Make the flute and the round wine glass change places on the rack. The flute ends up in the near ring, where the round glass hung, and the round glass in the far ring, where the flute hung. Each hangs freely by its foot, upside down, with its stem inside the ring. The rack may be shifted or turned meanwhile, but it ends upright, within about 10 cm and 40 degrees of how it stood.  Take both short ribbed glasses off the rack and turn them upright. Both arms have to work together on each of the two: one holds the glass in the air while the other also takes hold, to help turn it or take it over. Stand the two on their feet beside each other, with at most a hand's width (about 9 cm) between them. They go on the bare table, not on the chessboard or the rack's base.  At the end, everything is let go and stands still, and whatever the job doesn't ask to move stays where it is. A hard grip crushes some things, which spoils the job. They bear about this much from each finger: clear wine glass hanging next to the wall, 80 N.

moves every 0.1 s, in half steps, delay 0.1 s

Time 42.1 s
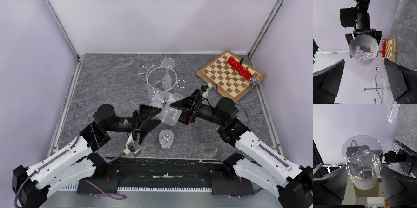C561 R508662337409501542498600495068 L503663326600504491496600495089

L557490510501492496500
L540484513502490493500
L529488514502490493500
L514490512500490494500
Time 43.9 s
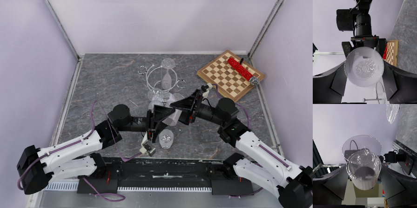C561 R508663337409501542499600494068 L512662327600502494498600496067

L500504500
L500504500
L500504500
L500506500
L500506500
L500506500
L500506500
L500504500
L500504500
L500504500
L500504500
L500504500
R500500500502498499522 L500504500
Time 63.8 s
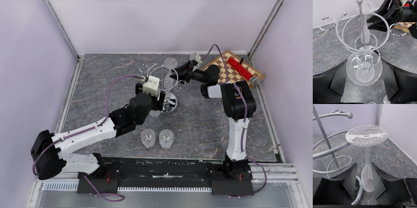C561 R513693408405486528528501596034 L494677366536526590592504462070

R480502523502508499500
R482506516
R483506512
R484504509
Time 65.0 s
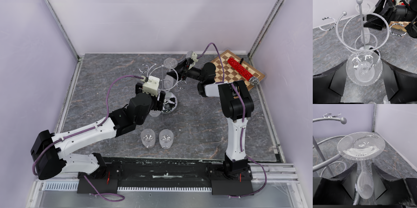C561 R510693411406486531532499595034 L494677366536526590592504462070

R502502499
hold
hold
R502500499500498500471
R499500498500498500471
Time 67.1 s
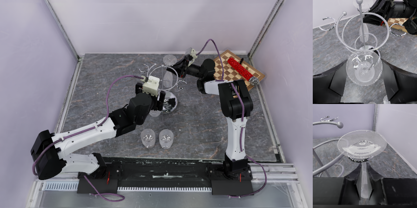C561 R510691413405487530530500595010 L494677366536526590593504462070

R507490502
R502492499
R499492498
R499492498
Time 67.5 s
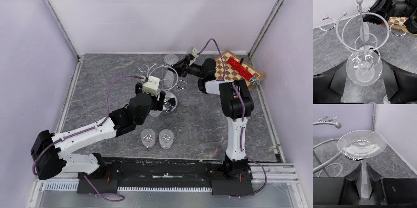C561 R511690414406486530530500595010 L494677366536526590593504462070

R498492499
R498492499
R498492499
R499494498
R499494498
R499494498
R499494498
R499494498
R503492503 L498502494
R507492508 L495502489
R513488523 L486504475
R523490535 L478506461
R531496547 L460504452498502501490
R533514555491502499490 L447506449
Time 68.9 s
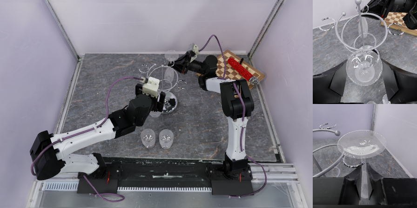C561 R513683417406484529530494595010 L493676363537524590592502461070

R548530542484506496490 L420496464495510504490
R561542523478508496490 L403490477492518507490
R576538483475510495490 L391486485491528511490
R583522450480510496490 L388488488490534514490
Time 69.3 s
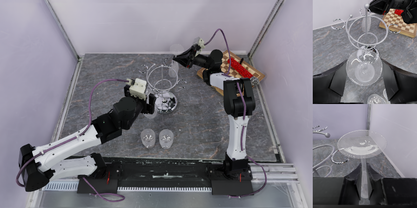C561 R521684423407486533534497594010 L479668361540520589592497460070

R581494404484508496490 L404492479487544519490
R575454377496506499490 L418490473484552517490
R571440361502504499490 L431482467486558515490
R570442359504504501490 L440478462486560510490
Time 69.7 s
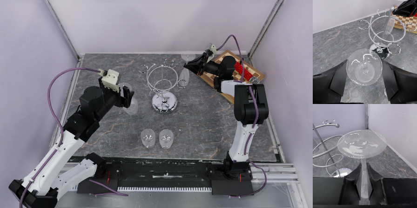C561 R534680406408490539539504592010 L458662364545525586589500454070

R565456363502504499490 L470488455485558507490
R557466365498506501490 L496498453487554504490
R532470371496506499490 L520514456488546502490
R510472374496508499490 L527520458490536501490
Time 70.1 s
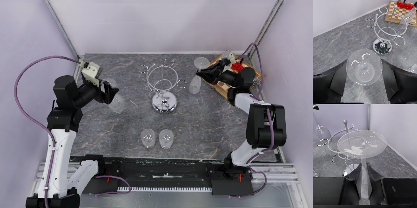C561 R543670385410488542543500590010 L450658363557528577580500440070

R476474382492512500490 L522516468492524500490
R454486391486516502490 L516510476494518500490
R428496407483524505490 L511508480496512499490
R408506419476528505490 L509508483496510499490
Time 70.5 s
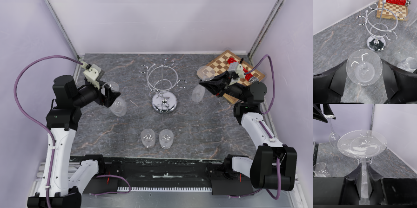C561 R537657362411484543544493589010 L452659360563530572576499434070

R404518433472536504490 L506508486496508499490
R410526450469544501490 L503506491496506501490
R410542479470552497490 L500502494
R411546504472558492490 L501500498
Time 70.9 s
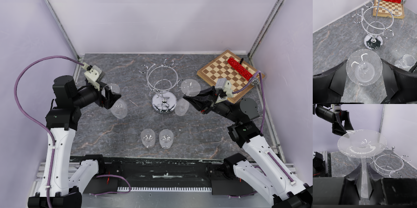C561 R517650340413479544545500589010 L453660358566531569573497432070

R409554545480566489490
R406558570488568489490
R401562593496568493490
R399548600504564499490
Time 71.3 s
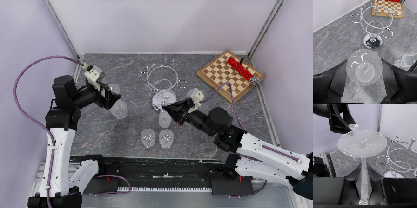C561 R497663342421495562561504579010 L453660358566531569573498431070

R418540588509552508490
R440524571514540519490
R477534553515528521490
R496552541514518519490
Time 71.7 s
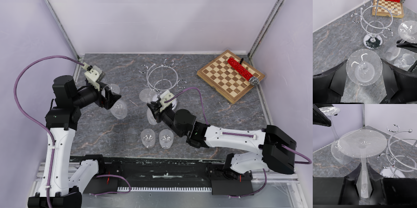C561 R485676354435497576576501565010 L453660358566531569573497431070

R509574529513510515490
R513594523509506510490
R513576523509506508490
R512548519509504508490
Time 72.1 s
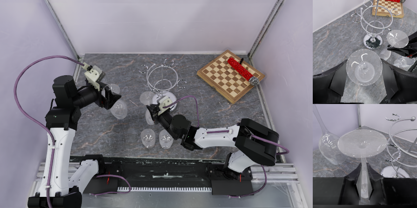C561 R486691357439495579579502562010 L453660358566531569573497432070

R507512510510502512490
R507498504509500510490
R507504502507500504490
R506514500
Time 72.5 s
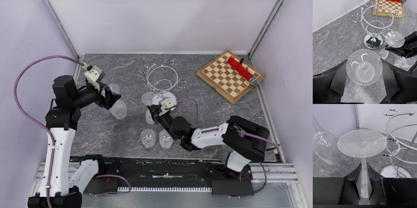C561 R486689358440489579579505561010 L453660359565531569573498432070

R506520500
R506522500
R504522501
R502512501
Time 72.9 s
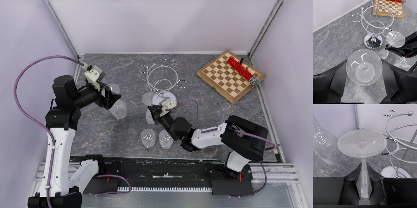C561 R486692358440490579579503561010 L453660359565531569573498432070

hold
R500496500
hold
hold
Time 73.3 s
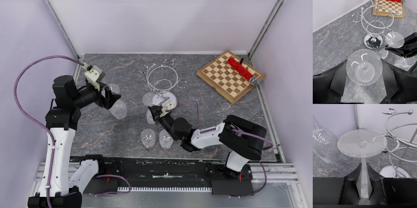C561 R486692358439489579579503561010 L453660359565531569573498432070

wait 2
R503500503498496501490
R507500508499494502490
R513498521499490502490
R515492529499488504490
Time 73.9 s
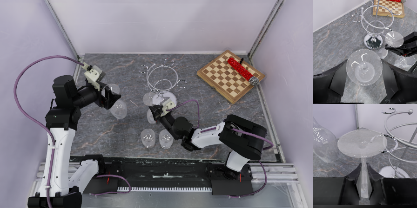C561 R488693360438490578578502562010 L453660359565531569573498432070

R514486533499490504490
R512484532499490504490
R506488525499492504490
R503490522499492504490
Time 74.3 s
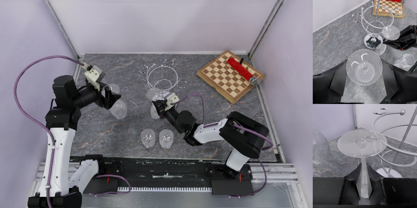C561 R492692367437489577577501563010 L453660359565531569573498432070

R498498515499494504490
R495506510497494505490
R491508505497496505490
R492504502498496507490
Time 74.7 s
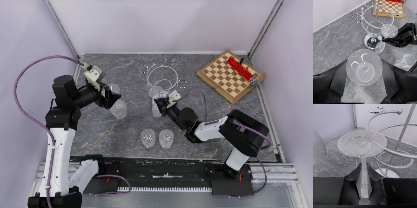C561 R493694369436489576576501565010 L453660359565531569573498432070

R492502502497498505490
R494502502
R496502501
R496502501
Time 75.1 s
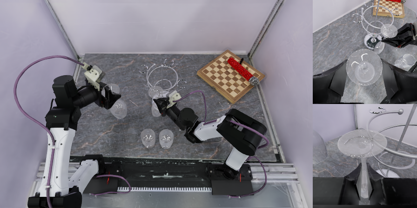C561 R493694369435488575576502565010 L453660359565531569573498432070

R496504501
R496502501
R496502501
R496502501
R496502501
R496502501
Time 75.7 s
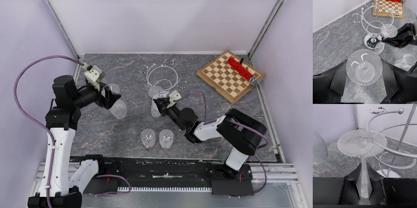C561 R492694369435488575575504566010 L453660359565531569573498432070

R497502503
R499502502
hold
hold
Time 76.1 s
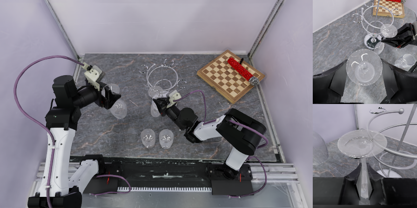C561 R492694369435488575575504566010 L453660359565531569573498432070

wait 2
R500504500499500498524
R500504500499500498523
R500502500500500500521
hold
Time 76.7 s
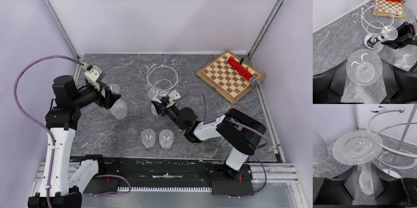C561 R492694369435489575575504566033 L453660359565531569573498432070

hold
R500496500
R500496500
R500494500
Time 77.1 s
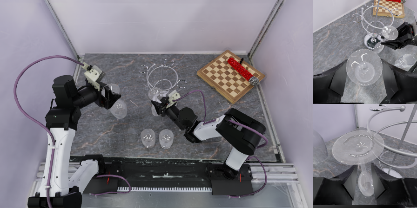C561 R492695369435490575575504566033 L453660359565531569573498432070

R500492500
R506490494
R509490489
R523488474
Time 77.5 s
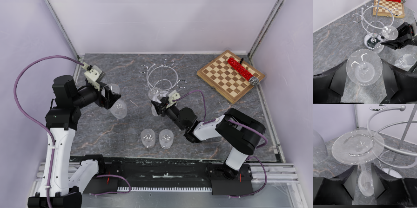C561 R492695369435489575575504566033 L453660359565531569573498432070

R536488460
R556480437502498499500
R566470423502494501500
R567460419502476499500
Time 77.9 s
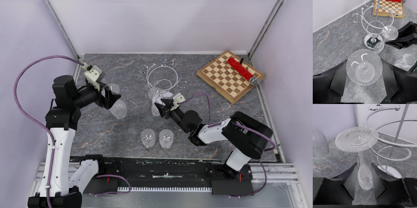C561 R499692363435487575575504566033 L453660359565531569573498432070

R559458419501458496500
R549462422500442492500
R547476423498432486500
R535494410492422480500 L508496493500502500490
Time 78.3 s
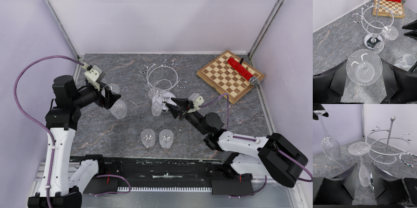C561 R511675355426476562564501577033 L453660359565531569573498432070

R528506401487414477500 L517492487500504500490
R527502396485410477500 L541482471500512500490
R529482395486408481500 L559472455500518500490
R500474404490418486500 L584464439500526500490
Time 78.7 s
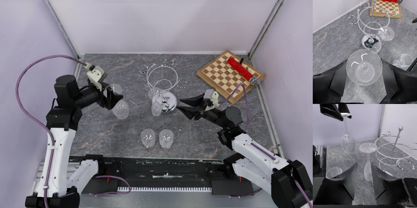C561 R519670346408481535536497593033 L459657356570530565568498427070

R473474412490430488500 L596464431498530499490
R450484434491450492500 L603470433496530501490
R443492457492470494500 L604478443494528502490
R459502477493484496500 L603490460493526504490
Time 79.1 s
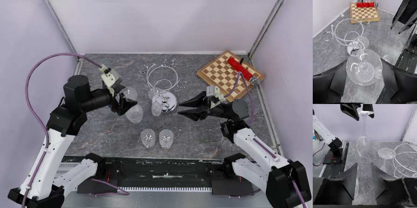C561 R515664337402484508509496600033 L477649343584527547549500413070

R477510492490494495500 L603496473493524504490
R494514506491502497500 L590498487497520503490
R495512506493504496500 L584496495500518500490
R498510507493504498500 L558488499505512496490
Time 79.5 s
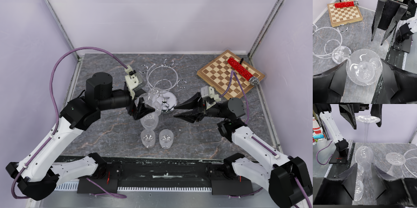C561 R512665335401485504504497600033 L494652338589534530534495406070

R498510507493504498500 L540478500508508493490
R498508507495504497500 L520476504508504493490
R497506505 L510480505507500496490
R499504502 L506484505505500496490
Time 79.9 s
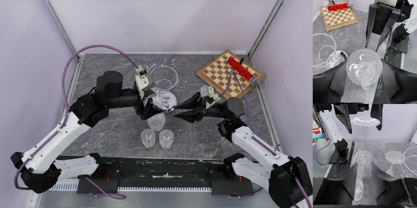C561 R512666336401486506507500600033 L498651338591532527530496405070

L503488503
R499498496 L503492503
R499496496 L503492503
R499494496 L503492503
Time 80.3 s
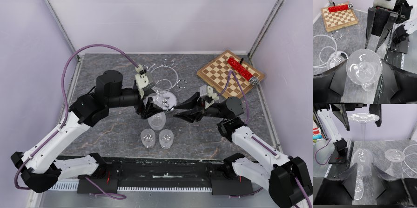C561 R512666336401487507507501600033 L499650338591531527530497405070

R501494498 L502494501
R501496498 L501496502
hold
hold
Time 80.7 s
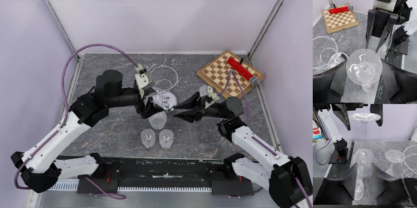C561 R512666336401487507507500600033 L499649338591531527529497404070

hold
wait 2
R489500499
R479498500
R455492503
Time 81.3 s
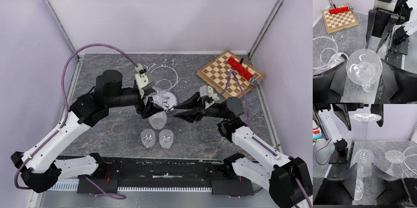C561 R511665335401486506506500600033 L499649338591530527530497405070

R434488510
R424492517496504499500
R423496521496508499500
R437500526496510499500
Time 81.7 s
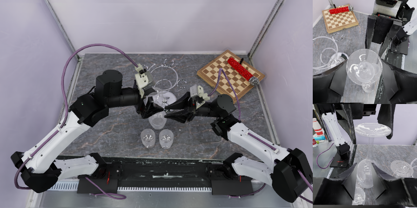C561 R500663334401486502502499600033 L499649338591530527530497405070

R447500525498512499500
R463500522500510500500
R474500516500508500500
R486502515500506500500
